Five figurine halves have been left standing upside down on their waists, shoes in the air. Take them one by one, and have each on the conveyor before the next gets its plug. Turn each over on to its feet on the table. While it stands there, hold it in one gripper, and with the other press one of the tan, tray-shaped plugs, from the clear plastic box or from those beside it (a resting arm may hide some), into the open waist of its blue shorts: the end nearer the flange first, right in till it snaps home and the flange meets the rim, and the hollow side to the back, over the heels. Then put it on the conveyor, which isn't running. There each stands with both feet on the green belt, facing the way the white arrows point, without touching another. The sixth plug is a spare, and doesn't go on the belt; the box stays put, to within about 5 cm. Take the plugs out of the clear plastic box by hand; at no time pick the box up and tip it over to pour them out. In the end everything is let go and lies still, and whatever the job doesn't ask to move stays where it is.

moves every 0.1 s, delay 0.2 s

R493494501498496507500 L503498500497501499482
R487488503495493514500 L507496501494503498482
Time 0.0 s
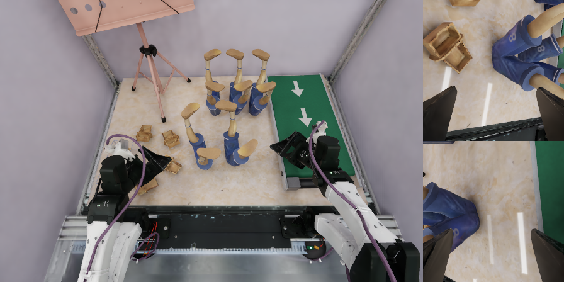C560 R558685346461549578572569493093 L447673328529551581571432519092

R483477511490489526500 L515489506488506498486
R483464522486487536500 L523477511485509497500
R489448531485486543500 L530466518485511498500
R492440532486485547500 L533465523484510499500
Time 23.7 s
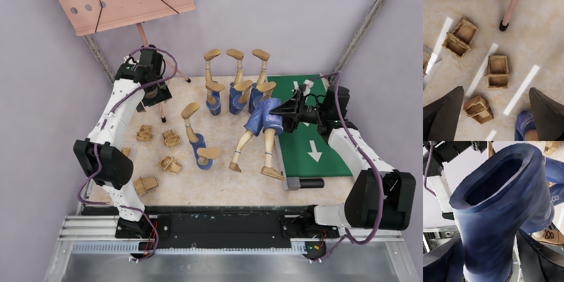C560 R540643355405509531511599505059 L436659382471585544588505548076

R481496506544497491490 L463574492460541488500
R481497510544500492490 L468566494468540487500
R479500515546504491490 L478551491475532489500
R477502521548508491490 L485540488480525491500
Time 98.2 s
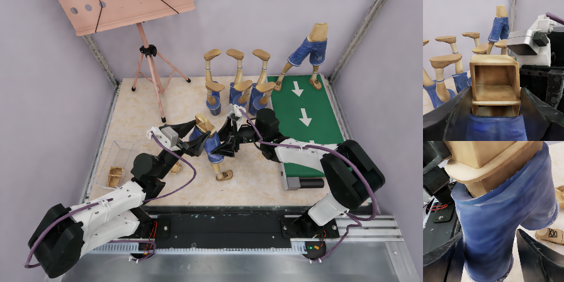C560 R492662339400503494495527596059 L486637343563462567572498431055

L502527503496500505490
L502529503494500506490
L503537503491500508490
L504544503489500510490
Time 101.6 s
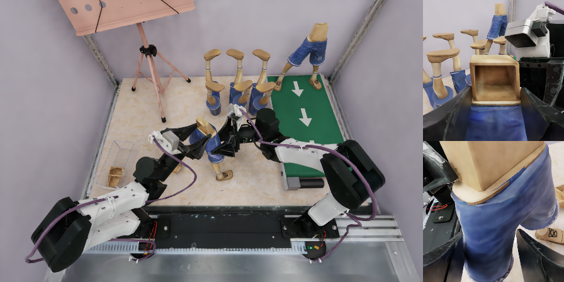C560 R492662339400503494495527596059 L487640343564462567572498431055

hold
hold
L501500500501500500515
L501499499500500500515
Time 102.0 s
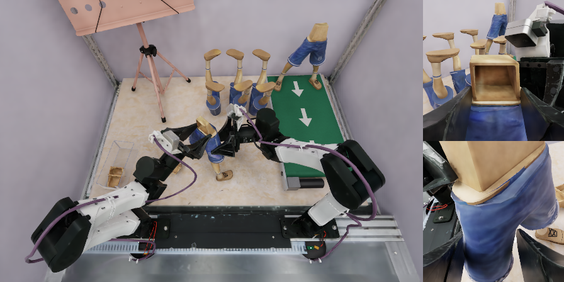C560 R492662339400503494495527596059 L487640343564462567572498431055

L500498500500500500514
L499496500
R499500498 L498502498498501501500
L497509496495501503500
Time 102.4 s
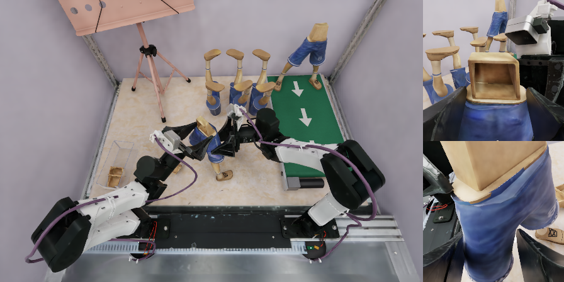C560 R492662339400504494495527596059 L487641343564463567572498431069

L492507490495501504500
L487506485494501504500
L482496480497501501500
L478487477501501498500
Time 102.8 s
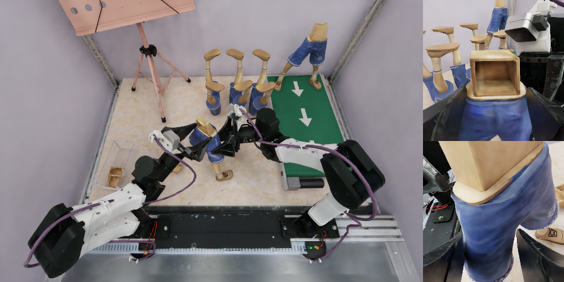C560 R492662339400504494495527596059 L486641342565467568572498431069

L481485480503501496500
L485488485503501496500
R499483499503500502490 L493498492
R499467499506499504490 L498504497
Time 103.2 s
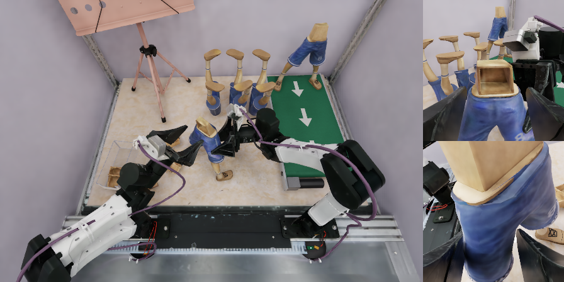C560 R492662339400504494495527596059 L479634335563462567572499431069

R501460502505502503490 L500507500
R503453504504504503490 L500505499
R512441509504512504490 L500503499
R520429514504518506490 L500502499
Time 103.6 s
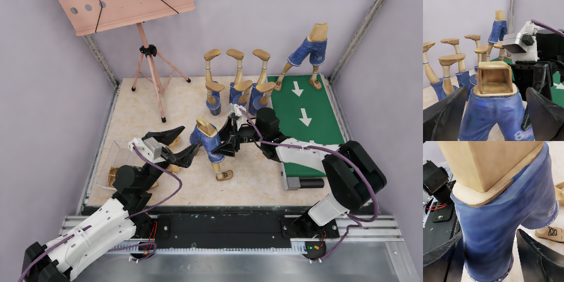C560 R492662339400506495497528596059 L478633334563461567572499431069

R534421519505528507490 L500502499
R544417521507535509490
R554422517508540509490
R562431513507542509490 L499496498
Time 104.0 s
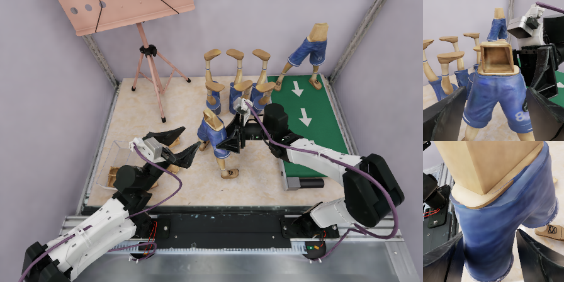C560 R497658342401510509512530595058 L478634334564462567572498430069

R568441510505544510490 L499496499
R571444511505546510490 L499497499
R572442512507546513490
R573438514510547514490
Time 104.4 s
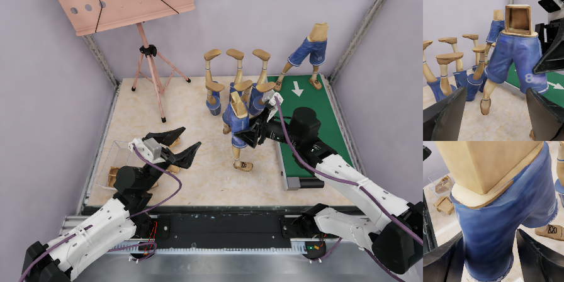C560 R518644347415510551552523582058 L478634334564461566571498430069

R573435520513547516490
R573433524514547517490
R571433533516546518490
R570430538518545519490
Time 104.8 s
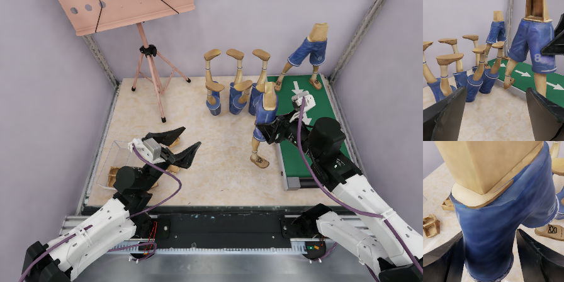C560 R536639350440509579579520558058 L478634334564460566571498430069

R566426545520544519490
R563418550524543520490
R560411554528542519490 L500502501
R558407555531541519490
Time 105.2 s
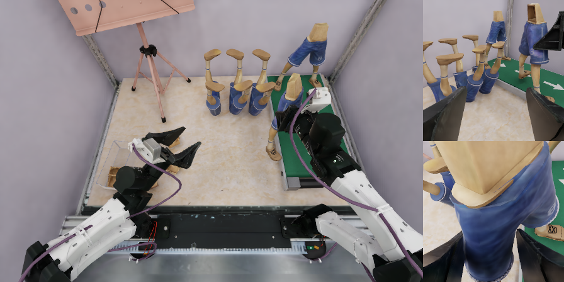C560 R558644364485516598598516513058 L478634334564460566571498430069

R557410556532539518490
R554415556532538517490
R550423555532536515490
R546429555531534514490
